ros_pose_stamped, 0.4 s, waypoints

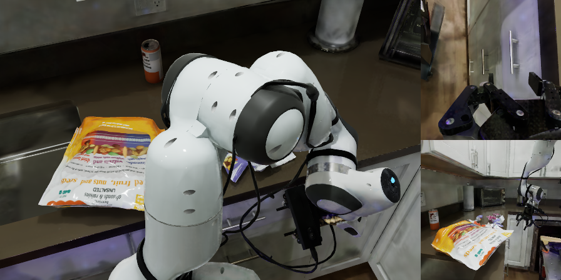R 287 -261 -9, 32 44 -84, 89 16 43, 60. Camera -316 -5 1047, 64 -7 -76, -12 -99 0
pose: {position: {x: 0.2872, y: -0.2613, z: -0.0087}, orientation: {x: -0.581, y: -0.762, z: -0.286, w: 0.007}}
gripper: {position: 0.0605}

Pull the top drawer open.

pose: {position: {x: 0.3219, y: -0.2038, z: -0.0859}, orientation: {x: -0.580, y: -0.763, z: -0.286, w: 0.003}}
